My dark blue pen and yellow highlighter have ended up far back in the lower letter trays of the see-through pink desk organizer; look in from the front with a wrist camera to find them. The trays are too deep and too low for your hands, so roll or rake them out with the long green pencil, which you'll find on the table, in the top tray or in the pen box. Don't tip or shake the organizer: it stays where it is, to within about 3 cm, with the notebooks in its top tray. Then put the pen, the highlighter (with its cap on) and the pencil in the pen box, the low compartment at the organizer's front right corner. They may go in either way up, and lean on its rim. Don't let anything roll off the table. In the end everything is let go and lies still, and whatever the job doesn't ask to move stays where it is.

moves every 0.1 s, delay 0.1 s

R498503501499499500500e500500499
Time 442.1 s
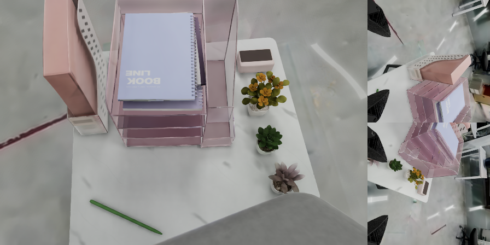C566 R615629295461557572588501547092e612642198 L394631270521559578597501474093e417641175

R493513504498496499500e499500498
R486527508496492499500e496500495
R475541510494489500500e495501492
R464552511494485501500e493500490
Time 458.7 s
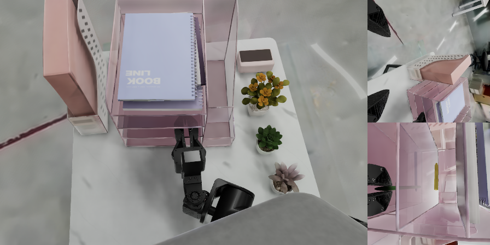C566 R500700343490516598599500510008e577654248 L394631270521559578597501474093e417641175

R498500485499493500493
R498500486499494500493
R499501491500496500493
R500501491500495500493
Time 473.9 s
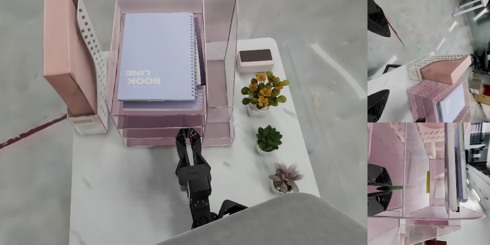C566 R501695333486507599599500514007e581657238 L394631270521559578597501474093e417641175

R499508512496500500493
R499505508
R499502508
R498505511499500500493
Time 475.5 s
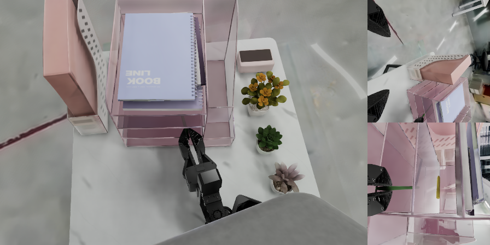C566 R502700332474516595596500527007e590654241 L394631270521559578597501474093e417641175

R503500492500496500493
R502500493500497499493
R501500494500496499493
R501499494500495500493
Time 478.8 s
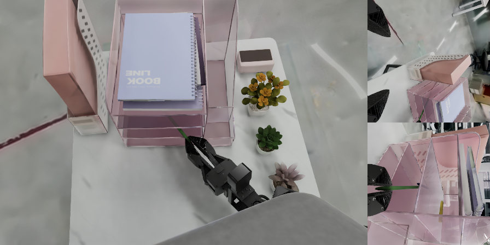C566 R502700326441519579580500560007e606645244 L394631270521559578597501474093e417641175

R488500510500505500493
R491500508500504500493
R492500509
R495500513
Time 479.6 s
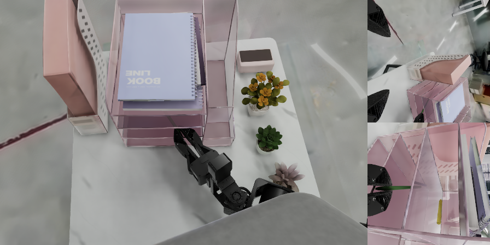C566 R495701334447518583584500554007e597649247 L394631270521559578597501474093e417641175

R494499513500502500493
R493500513
R491499513500502500493
R493500514
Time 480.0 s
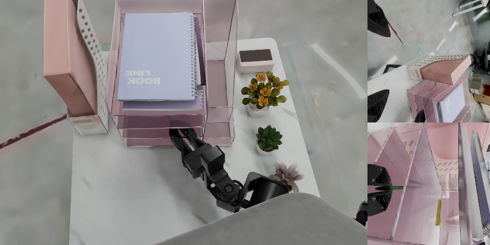C566 R492701339449518584585500552007e592650249 L394631270521559578597501474093e417641175

R492500514500502500493
R493500513
R493500513500502500493
R494500514
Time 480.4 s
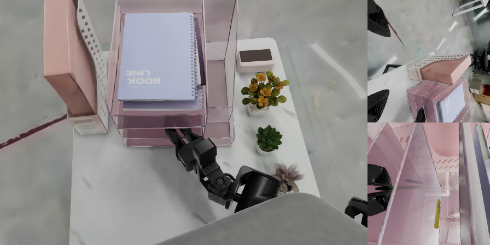C566 R489701344451518585586500550007e587650251 L394631270521559578597501474093e417641175

R493500514
R494500515
R494500515500501500493
R495500513
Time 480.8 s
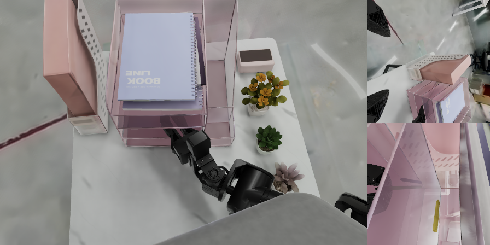C566 R486701349452519585587500549007e582651253 L394631270521559578597501474093e417641175

R495500509
R496499507
R495499504499498500493
R494500502499497500493
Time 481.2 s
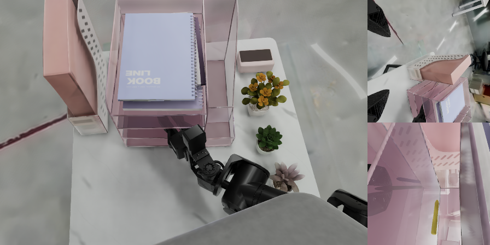C566 R484701352451519585587500549007e579650255 L394631270521559578597501474093e417641175

R497499498500497500493
R499500494500496500493
R502500490499496499493
R503500486499496499493
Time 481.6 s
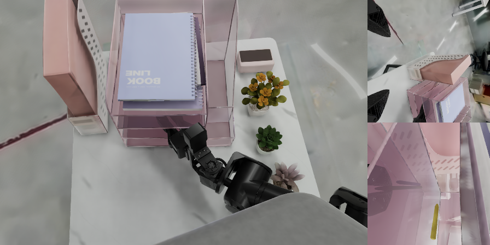C566 R483701351448520583584500554007e581650255 L394631270521559578597501474093e417641175

R502499484499496500493
R503501483498496499493
R502501484498497499493
R503500485498496499493
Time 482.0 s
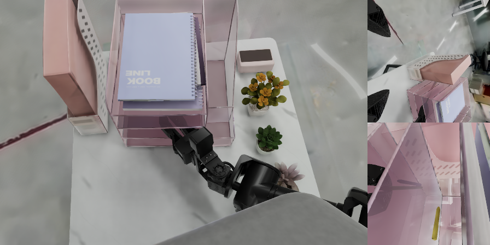C566 R485701346444521580582500557007e588649255 L394631270521559578597501474093e417641175

R504501484498495499493
R506501485499494499493
R505501485499494499493
R505500486498495500493
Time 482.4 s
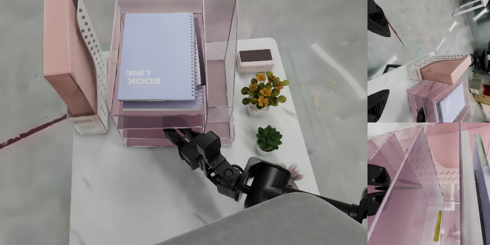C566 R487700341439524576578499563005e594647254 L394631270521559578597501474093e417641175

R502500485498497500500
R502501485498498498500
R500500483498498498500
R502499484498498499500
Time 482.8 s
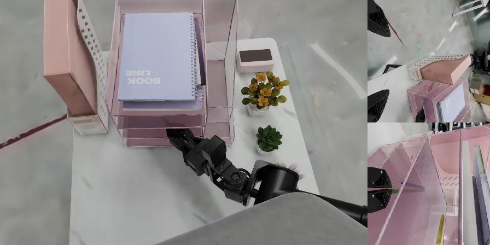C566 R489700335436526572575500566000e599645253 L394631270521559578597501474093e417641175

R501500484498498499500
R501501489
R500500500
R500500500
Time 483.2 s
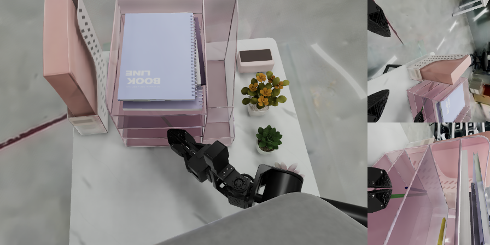C566 R489700331435529570573500568000e602644252 L394631270521559578597501474093e417641175

hold
hold
hold
hold
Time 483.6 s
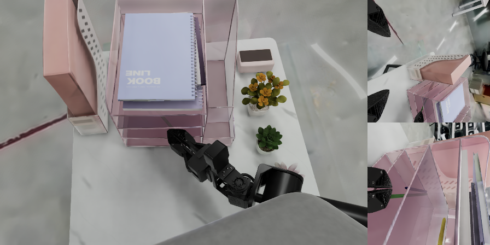C566 R490700331435529571574500568000e602644252 L394631270521559578597501474093e417641175

R502498501501502500514
R503495503501505501509
R502496502501504501521
R500497501501502501516
R501499501501502501512
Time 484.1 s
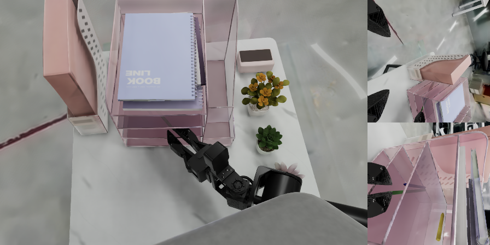C566 R491699332439527574577499564015e602644251 L394631270521559578597501474093e417641175

R501500502501502501505
R502501502
R502500502500502501500
R502500502
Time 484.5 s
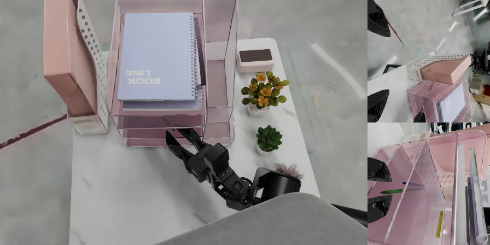C566 R491698332440526576578500562023e601645251 L394631270521559578597501474093e417641175

R502501501501502501500
R502500502
R502501502500502500500
R502500503500503500500
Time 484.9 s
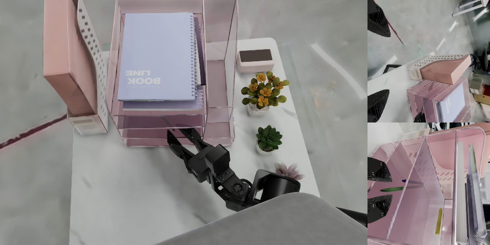C566 R492698333442525577580500560023e601646250 L394631270521559578597501474093e417641175

hold
hold
hold
hold
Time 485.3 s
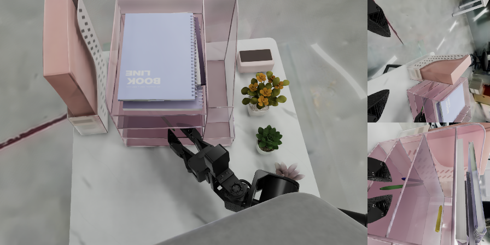C566 R493698334443525579581500559023e600646250 L394631270521559578597501474093e417641175

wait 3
R499502502501499501500
R498503504
R498504504501499500500
R497502504
R498502504501499501500
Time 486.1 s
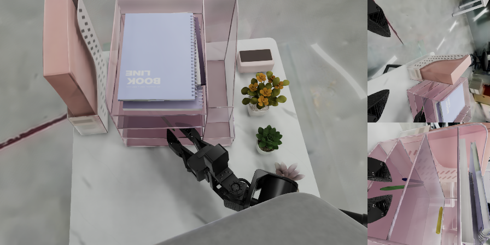C566 R492700335442523578580500560023e599647250 L394631270521559578597501474093e417641175

R497501504
R498501504501499500500
R498500504
R499500504500499501500
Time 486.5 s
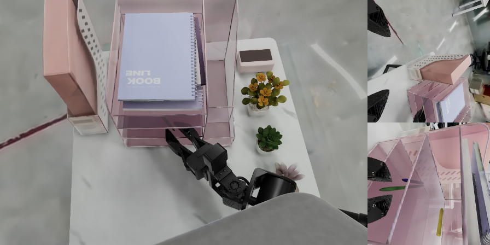C566 R491701336441522577579500561023e597647250 L394631270521559578597501474093e417641175

R498500503
R499499503
R499499503501499501500
R499499503
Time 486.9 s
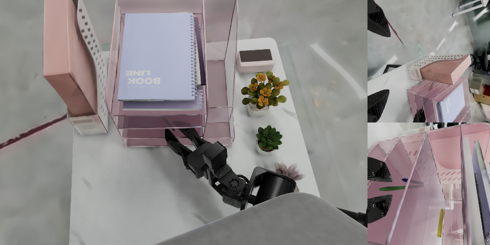C566 R490701336439522577579501562023e596647251 L394631270521559578597501474093e417641175

R499501503
R498499503
R498499503
R498499503
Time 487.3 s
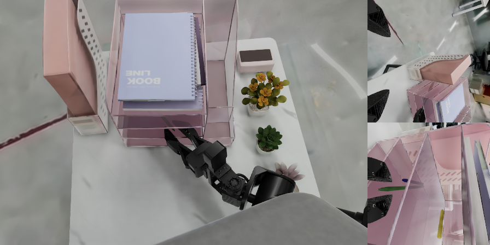C566 R490702337439521576578500562023e595648251 L394631270521559578597501474093e417641175

R498499503
R499499503
R499499503
R499500502
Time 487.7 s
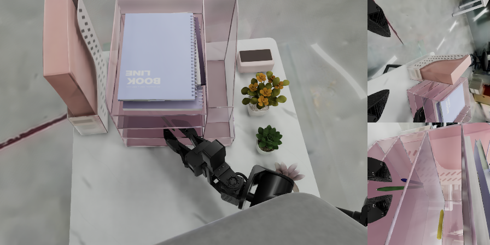C566 R489702338439521576578500562023e594648251 L394631270521559578597501474093e417641175

hold
R500500501500500500494
R501500501500500500494
R501500501500500500488
